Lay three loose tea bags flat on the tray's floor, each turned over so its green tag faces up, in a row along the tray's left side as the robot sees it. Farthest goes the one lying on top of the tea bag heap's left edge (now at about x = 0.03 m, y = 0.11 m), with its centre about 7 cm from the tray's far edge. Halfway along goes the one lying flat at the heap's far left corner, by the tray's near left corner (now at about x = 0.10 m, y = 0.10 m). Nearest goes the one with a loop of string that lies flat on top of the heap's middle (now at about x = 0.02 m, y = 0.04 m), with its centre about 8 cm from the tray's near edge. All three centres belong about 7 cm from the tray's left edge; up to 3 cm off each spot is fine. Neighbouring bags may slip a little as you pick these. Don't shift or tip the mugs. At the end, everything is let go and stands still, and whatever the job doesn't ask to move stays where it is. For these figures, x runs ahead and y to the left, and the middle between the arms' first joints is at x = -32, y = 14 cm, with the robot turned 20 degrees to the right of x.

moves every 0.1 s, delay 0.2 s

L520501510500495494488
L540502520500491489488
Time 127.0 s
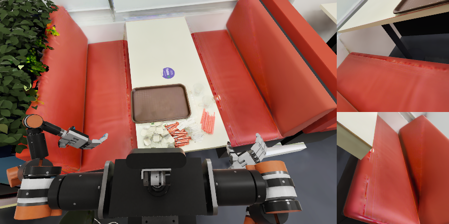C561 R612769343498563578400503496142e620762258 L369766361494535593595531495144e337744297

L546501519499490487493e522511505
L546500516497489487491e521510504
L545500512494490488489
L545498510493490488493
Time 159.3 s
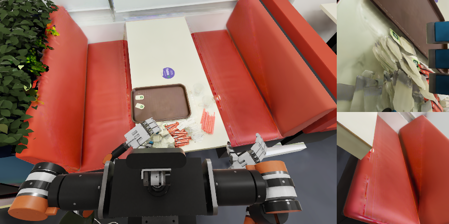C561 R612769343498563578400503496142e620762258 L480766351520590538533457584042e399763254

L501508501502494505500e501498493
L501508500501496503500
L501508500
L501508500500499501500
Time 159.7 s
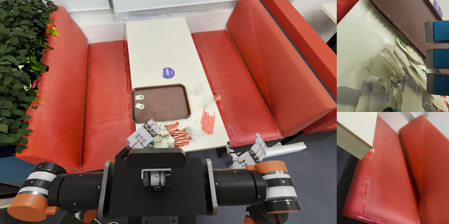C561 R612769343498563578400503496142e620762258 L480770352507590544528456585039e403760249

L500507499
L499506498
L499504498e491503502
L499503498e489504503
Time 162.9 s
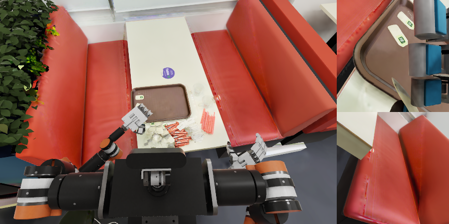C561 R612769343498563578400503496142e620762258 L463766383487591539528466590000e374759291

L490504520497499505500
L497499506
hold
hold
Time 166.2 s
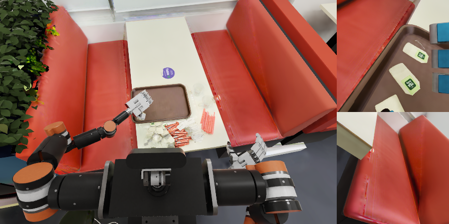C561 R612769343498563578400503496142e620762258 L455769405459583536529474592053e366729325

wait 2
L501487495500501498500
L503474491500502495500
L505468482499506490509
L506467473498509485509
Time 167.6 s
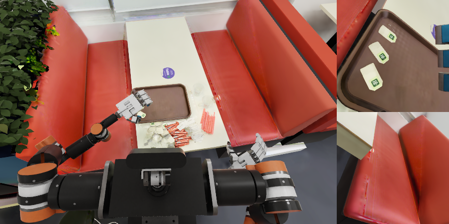C561 R612769343498563578400503496142e620762258 L461748388496592538536466587068e358742312

hold
hold
hold
hold
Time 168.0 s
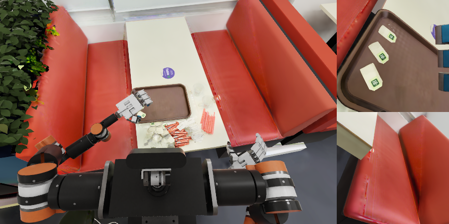C561 R612769343498563578400503496142e620762258 L461748388496592538536466587068e358742312

hold
hold
hold
hold
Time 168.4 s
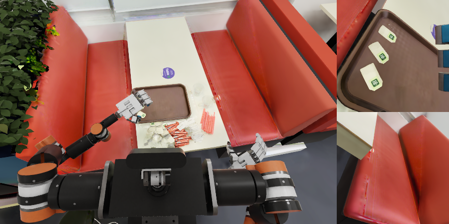C561 R612769343498563578400503496142e620762258 L461748388496592538536466587068e358742312

hold
hold
hold
hold
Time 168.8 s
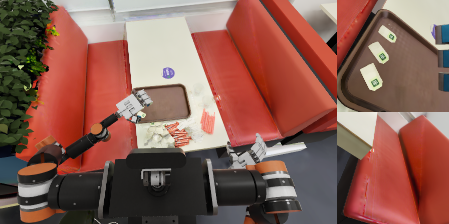C561 R612769343498563578400503496142e620762258 L461748388496592538536466587068e358742312

done
